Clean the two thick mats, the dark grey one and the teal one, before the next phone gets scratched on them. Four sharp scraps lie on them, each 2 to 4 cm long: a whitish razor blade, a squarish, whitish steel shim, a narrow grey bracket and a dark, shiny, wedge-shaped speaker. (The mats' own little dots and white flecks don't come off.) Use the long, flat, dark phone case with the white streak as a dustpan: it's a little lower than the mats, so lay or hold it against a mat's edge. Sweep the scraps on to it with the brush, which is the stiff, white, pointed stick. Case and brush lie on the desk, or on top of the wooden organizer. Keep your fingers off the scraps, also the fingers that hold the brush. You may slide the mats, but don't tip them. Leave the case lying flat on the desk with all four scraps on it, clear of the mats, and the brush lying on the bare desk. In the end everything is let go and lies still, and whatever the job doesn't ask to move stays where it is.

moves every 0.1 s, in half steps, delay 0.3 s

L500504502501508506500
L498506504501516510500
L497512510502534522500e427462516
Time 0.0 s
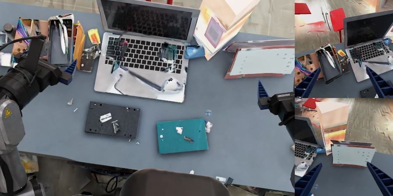C577 R586723315490557581599497514101e580712202 L433728335534560573591499459101e414716231

L495516514503548530500e406444528
L489528517504562542493
L492528523504572546493
L492526525504576548487e439416580
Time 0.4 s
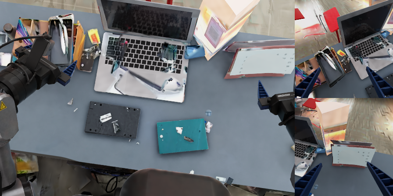C577 R586723315490557581599497514101e580712202 L433729337540563567581509443101e407712234

L492526525504576548490e451410583
L486528523504574550486
L490526525504576550491
L492524527504576548486
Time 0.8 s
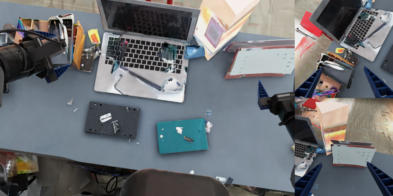C577 R586723315490557581599497514101e580712202 L431736341547577543526534410087e394697249

L492524527506576548490e523436578
L492524525506576550486e528438570
L486524525507574552491
L490524525504574550487
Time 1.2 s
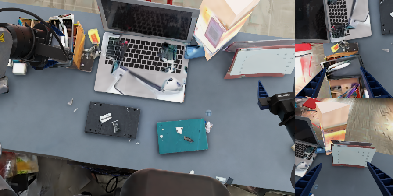C577 R586723315490557581599497514101e580712202 L429741345537589525469537412072e395686264

L496526526504576548491
L498522522504566542486e537474535
L498518518503556536490e524476526
L491512513502538526486
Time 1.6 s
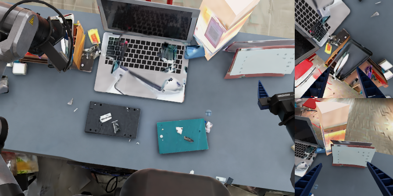C577 R586723315490557581599497514101e580712202 L426748351510599514413515453054e403677276

L495508510501524516491
L501504506501512508495
hold
hold
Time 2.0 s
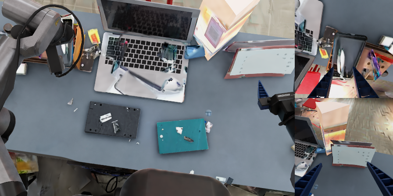C577 R586723315490557581599497514101e580712202 L425751353495599515402498482037e408674280

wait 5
L502516500
L502534500502500498500
L502544496
L497546494
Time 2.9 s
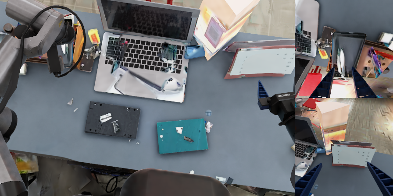C577 R586723315490557581599497514101e580712202 L425751354494599516401497483037e409675280

L500534498500500500483
L498524498500500500483e500498502
L498512498500500500490e498492502
L494502501
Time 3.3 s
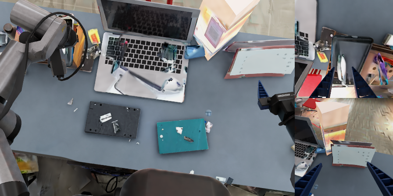C577 R586723315490557581599497514101e580712202 L426759354495599516401498483030e410677280

L496498502
hold
hold
hold
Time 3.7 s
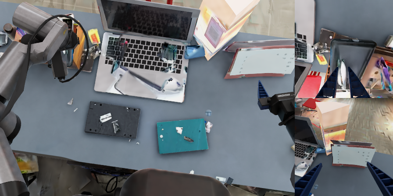C577 R586723315490557581599497514101e580712202 L426761354495599516401498483021e410677280

L498498500500500500495
L498498500500500500495
L500500500500500500495
L500500500500500500495
L500500500500500500495
L500500500500500500495
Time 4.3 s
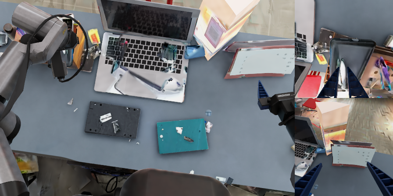C577 R586723315490557581599497514101e580712202 L426761354495599516401498483016e410677280

L500500500500500500495
L500500500500500500495
L500500500500500500495
L500500500500500500508
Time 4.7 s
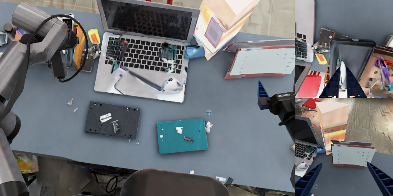C577 R586723315490557581599497514101e580712202 L426761354495599516401498483012e410677280

hold
hold
hold
L502490500
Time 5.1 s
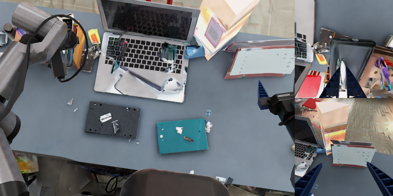C577 R586723315490557581599497514101e580712202 L426761354495599516401498483012e410677280

L502482498
L513472483502494500500
L521468466502490500500
L541476436500488500500
L553482413500482500500e460480481
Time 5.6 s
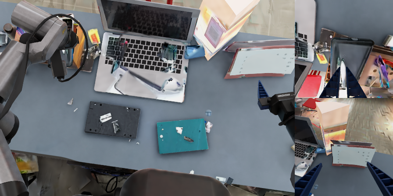C577 R586723315490557581599497514101e580712202 L427758352495598517402498480012e407676279

L567496394500480500500e469482485
L568504384498478500500
L576516381498476500500
L572524383500476500500
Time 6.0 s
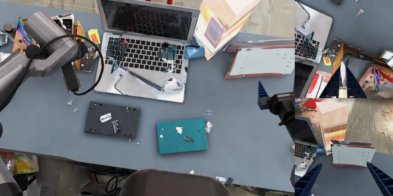C577 R586723315490557581599497514101e580712202 L437754336493598517406499466012e402675276

L578538381500478498500e525524506
L574548383498478498500e535526511
L572550385498480500500
L574550385500478500500
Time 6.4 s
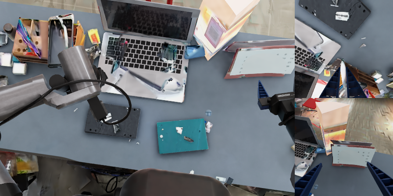C577 R586723315490557581599497514101e580712202 L452758313490598515415500447012e403678275

L574552385500478500500e579518531
L572550387500480500500e591518528
L569550396500482500500
L566550400500482500500
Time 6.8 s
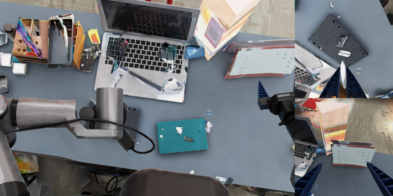C577 R586723315490557581599497514101e580712202 L466769289488599513427500432012e415684278

L553548415498484500500e584532497
L542544432500488500500e572526492
L526532458500492502500
L517524470500496500500
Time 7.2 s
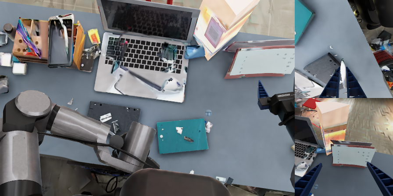C577 R586723315490557581599497514101e580712202 L480779269487599510438500422012e431690280

L509512487
L501504492e515490507
Le513486511
hold
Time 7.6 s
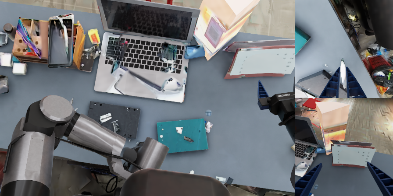C577 R586723315490557581599497514101e580712202 L483784263487599510441500419012e439693279

hold
hold
hold
hold
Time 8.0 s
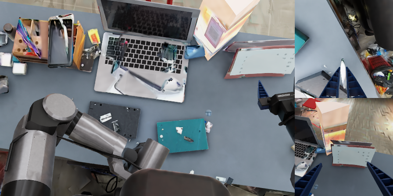C577 R586723315490557581599497514101e580712202 L483784263486599510441500419012e440692280

hold
L502506500500500500490
L500512500
L498518502e521484510
L498522500e525482512
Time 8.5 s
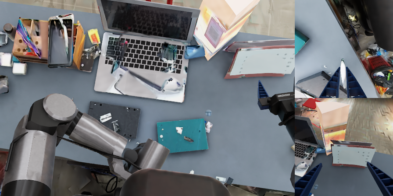C577 R586723315490557581599497514101e580712202 L484784263487599510441501419011e440692280

L499516508
L498512504
L498506502500500502518
L498502500500500502518e508492503
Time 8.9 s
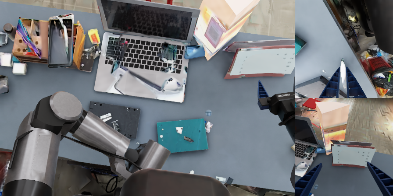C577 R586723315490557581599497514101e580712202 L484787263487599510441500419011e443690281

L498500500500500500514e507492505
hold
hold
hold
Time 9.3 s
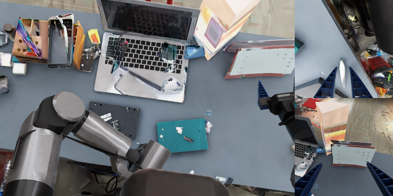C577 R586723315490557581599497514101e580712202 L484788263486599510441500419027e444690281

hold
hold
hold
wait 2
R490504495496498498500 L500490500
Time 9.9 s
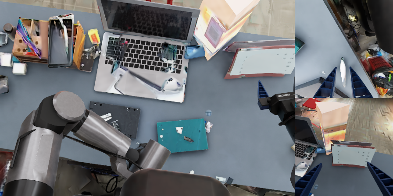C577 R586723315490557581599497514101e580712202 L484788263486599510441500419027e444689281

R479510490494496499500 L500478500
R456518480488490495500 L489460517502488496500
R441528469481486494500e531480491 L481448530505478492500e464450527
R416538459473478492491e546472498 L459440558511460485500e426434529
R403548450467474489491 L446436575512448477500
R393548449467474487479 L430440596516434473513
